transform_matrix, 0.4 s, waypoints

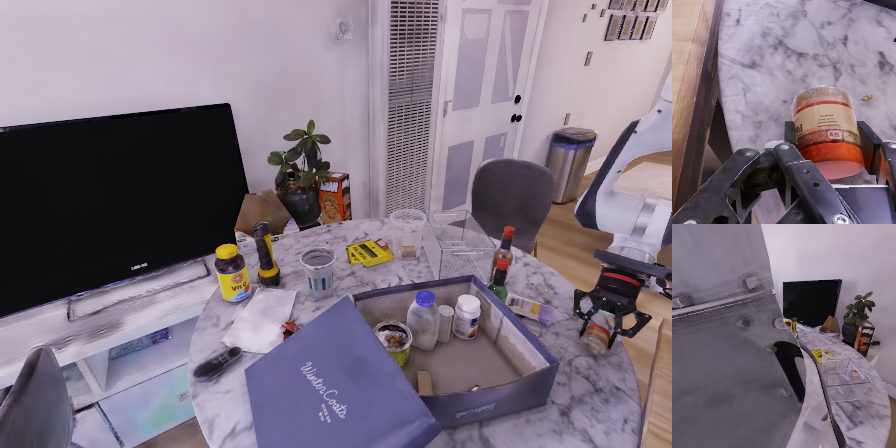R 238 -170 22, 1 79 -62, 100 -1 0, 46. Camera 249 586 600, 65 -61 -45, -70 -71 -5
matrix: 0.009 1.000 0.009 0.238 0.616 -0.013 0.788 -0.170 0.788 -0.002 -0.616 0.022; gripper: 0.046

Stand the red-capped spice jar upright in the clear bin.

matrix: 0.009 1.000 0.009 0.238 0.616 -0.013 0.788 -0.170 0.788 -0.002 -0.616 0.028; gripper: 0.005
